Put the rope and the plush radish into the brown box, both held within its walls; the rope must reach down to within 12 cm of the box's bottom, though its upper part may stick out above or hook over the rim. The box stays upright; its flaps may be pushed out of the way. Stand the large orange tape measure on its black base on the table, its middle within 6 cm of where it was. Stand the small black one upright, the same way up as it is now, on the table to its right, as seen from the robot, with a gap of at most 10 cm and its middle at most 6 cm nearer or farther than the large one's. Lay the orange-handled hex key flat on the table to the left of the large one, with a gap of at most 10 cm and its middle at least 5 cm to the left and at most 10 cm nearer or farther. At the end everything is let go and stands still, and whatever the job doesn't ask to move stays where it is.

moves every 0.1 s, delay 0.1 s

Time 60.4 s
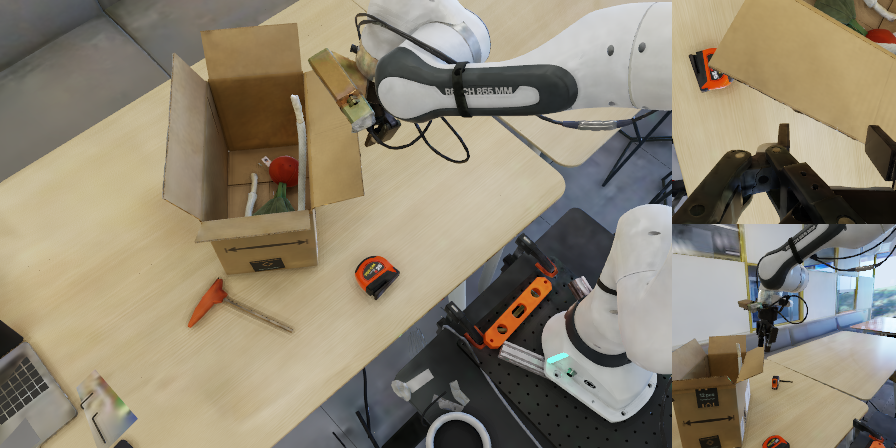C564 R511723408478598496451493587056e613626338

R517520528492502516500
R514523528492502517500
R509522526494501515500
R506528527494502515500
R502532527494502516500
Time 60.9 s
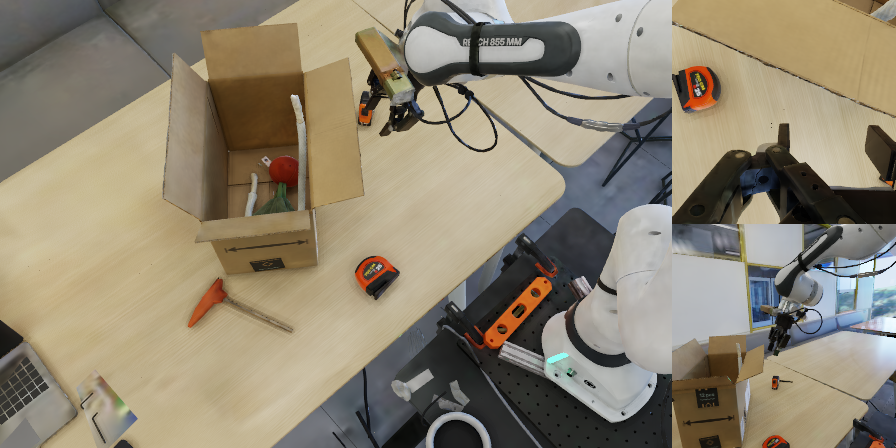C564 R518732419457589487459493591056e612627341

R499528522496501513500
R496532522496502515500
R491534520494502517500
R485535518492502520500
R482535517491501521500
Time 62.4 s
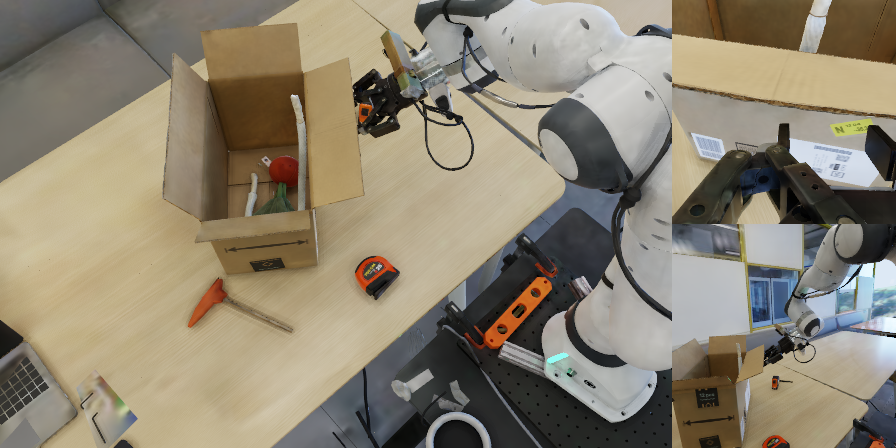C564 R500743429415549478475499597056e585637353

R480459489499497501500
R478464489499497500500
R479472489500497499500
R482479490500496499500
R485484491500496499500
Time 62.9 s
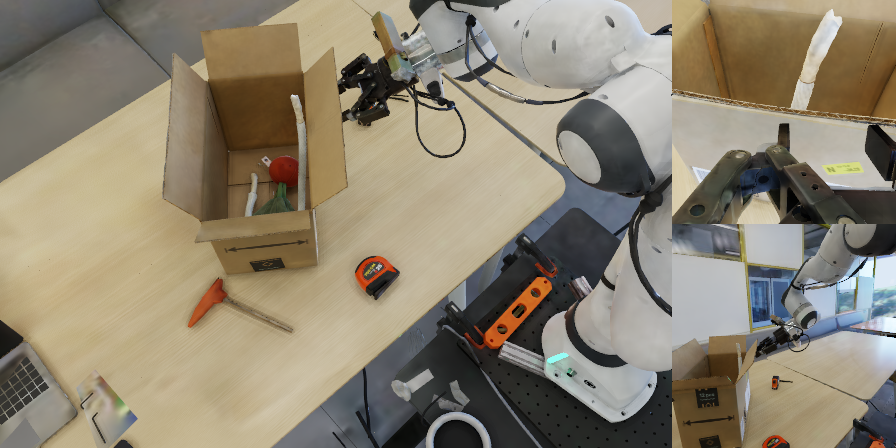C564 R494733428415547478475500597056e588635351

R487486492500497499500
R487487493500497499500
R487488493500497499500
R489489493500497499500
R491490493500497499500
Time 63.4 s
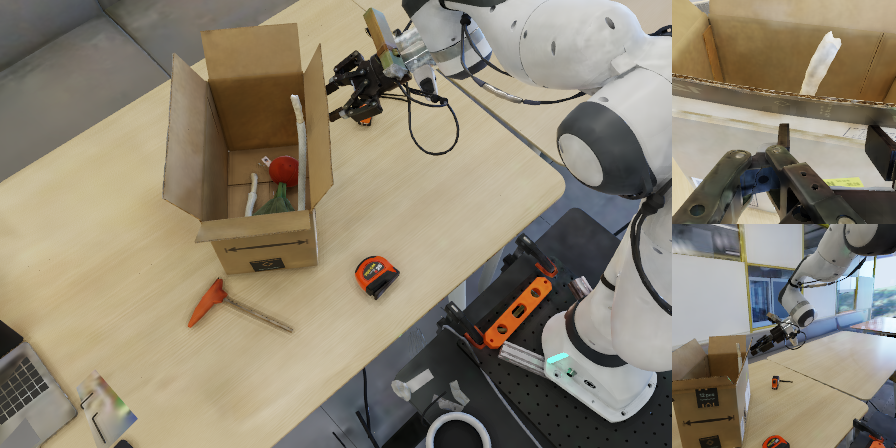C564 R491731428415547477474500597056e587635350

R493492493500497499500
R494492494500497499500
R495492494500497499500
R495492494500497499500
R495493494
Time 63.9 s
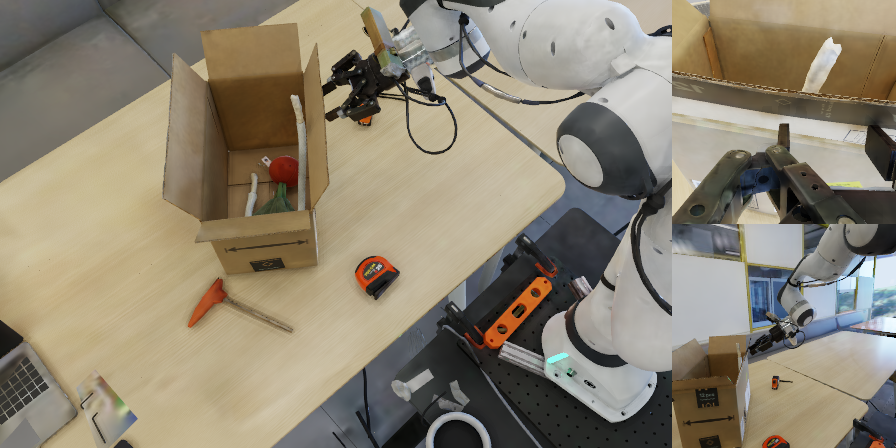C564 R490731427415548477473500596056e587635350

R497494496
R500496498
R502498500
R503500501
R502501501
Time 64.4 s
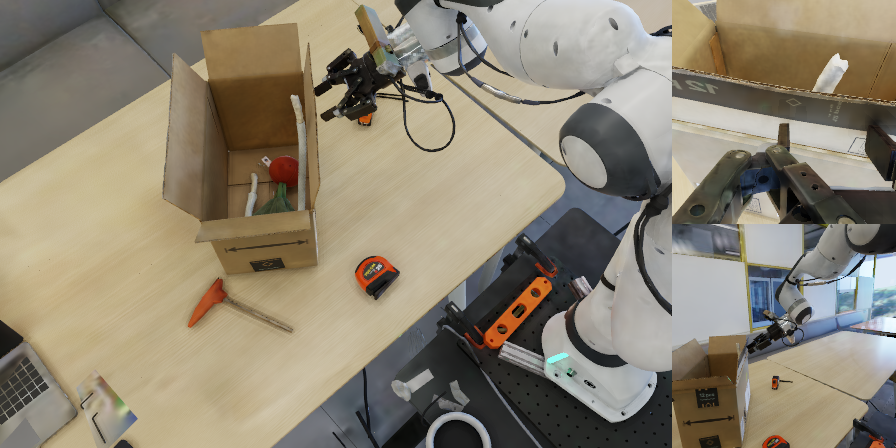C564 R489729426416548475472500596056e588634350

R502502500
R501502499
R501502498
R501502498
R501502499
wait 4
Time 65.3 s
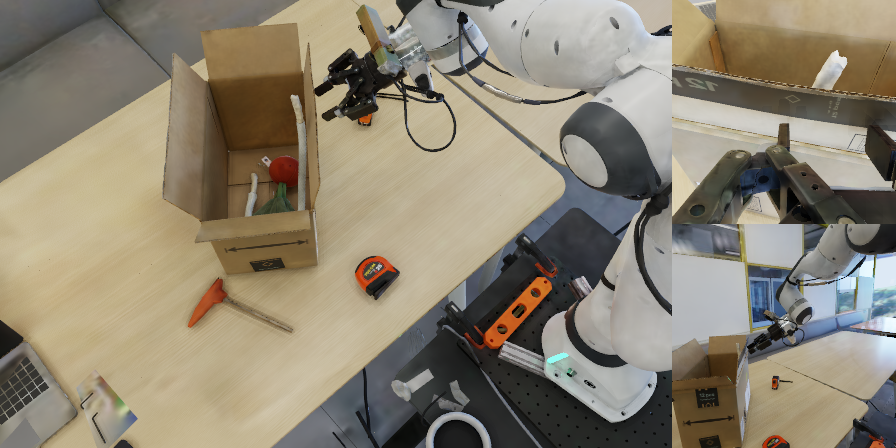C564 R490729426416548475472501596056e588634350

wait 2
R505507494506496499528
R510514488511492497528
R517521482515487495526
R522522477517483493516
R526521474517481493507
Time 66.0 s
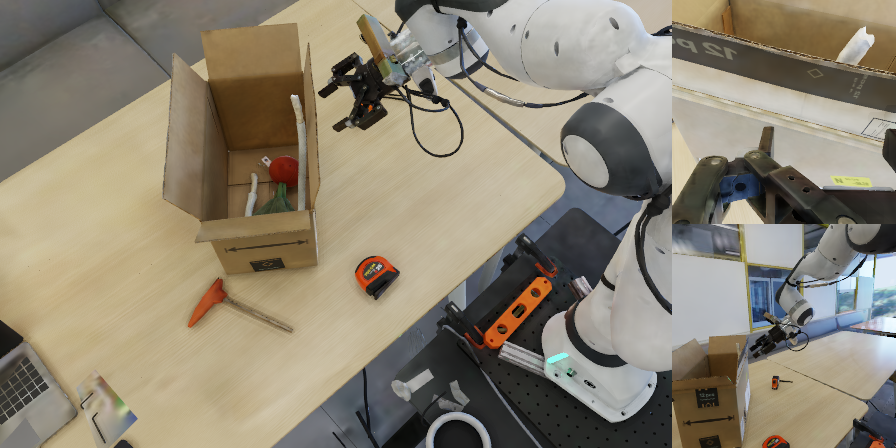C564 R494735423422555472461492592084e589634350

R529519474517479494500
R530518473516479495500
R530518473516478495500
R528519472516478495500
R525520471516478494500
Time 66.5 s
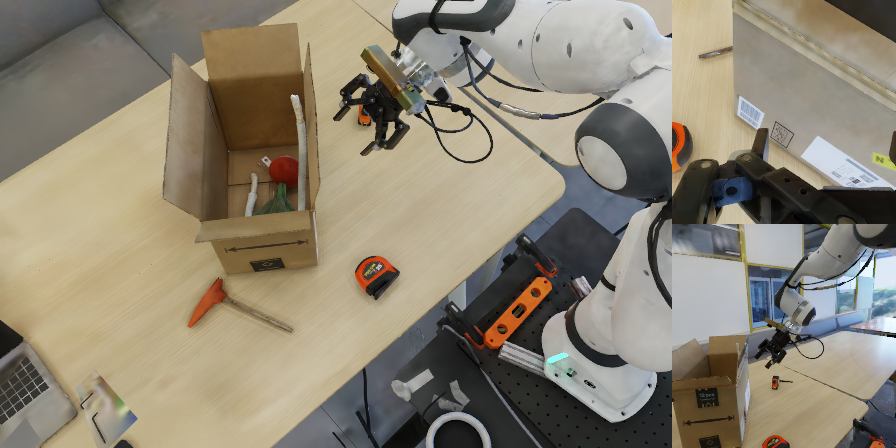C564 R505744413437568463437482575084e592632348

R520521469516478494500
R517522468516478494500
R513524468516478494500
R511526467517478494500
R508528468517478494500
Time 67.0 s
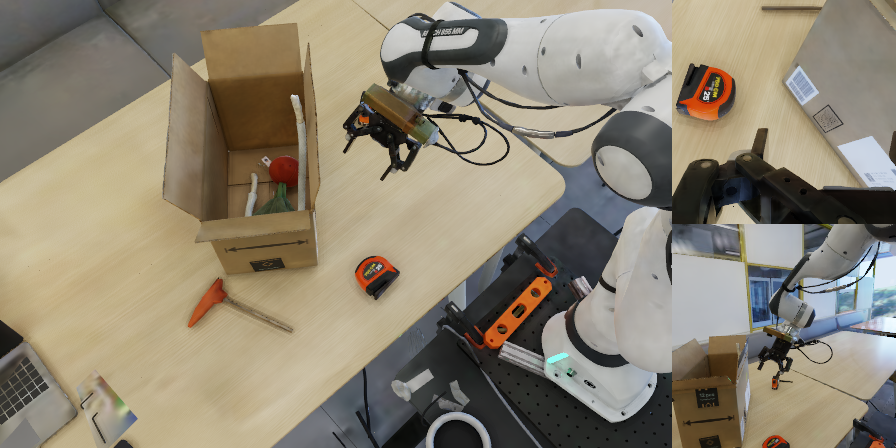C564 R511753402455581461417478550084e593631345

R507529468517478495500
R505532470516478495500
R504535472516477495500
R503538475515477495500
R502542478515476494500
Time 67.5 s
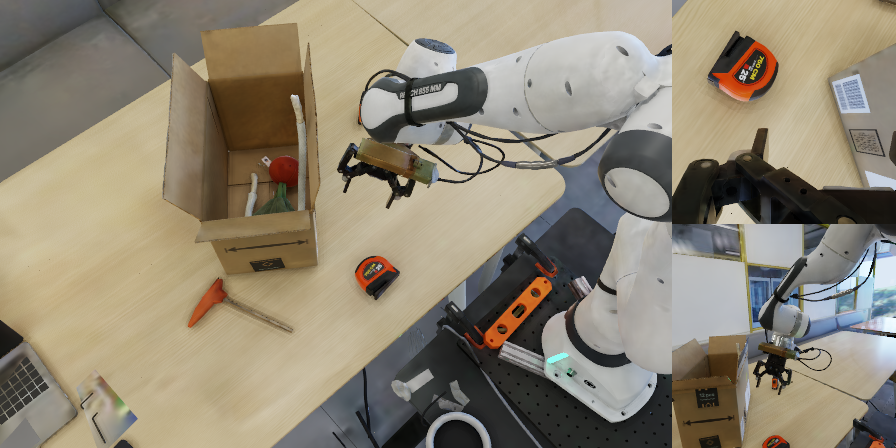C564 R512764390472590467405478521084e591631341

R501546482514476494500
R501549486514475493500
R500537493510482495500
R500534496509482494500
R500530497508482495500
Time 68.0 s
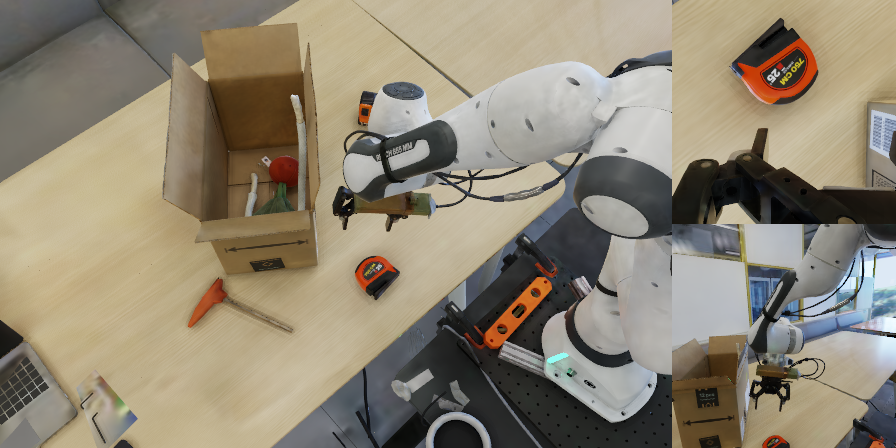C564 R513778382487596474401485493084e583634339

R499525500507484496500
R497523499506483495500
R497521500505484495500
R496519501505484495500
R496517501504487496500
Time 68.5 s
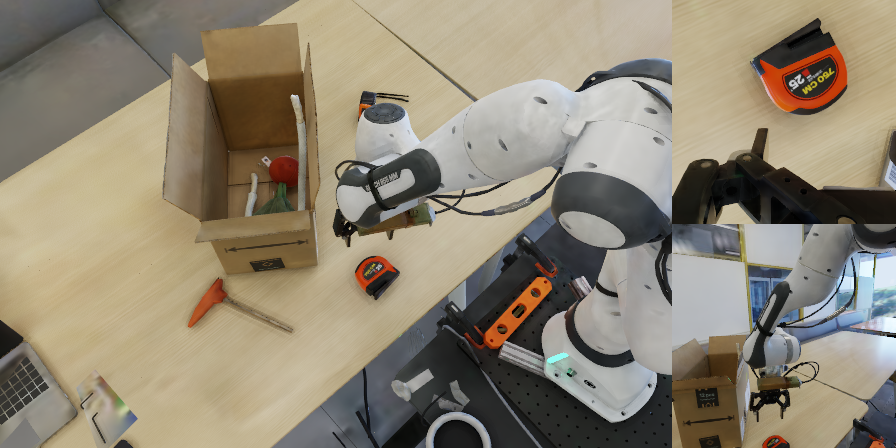C564 R514785379498597477404491473084e577636338

R496515502503488496500
R497514502502488495500
R497513501502488495500
R497513500501487495500e484510501
R498511498501488495500e485510501
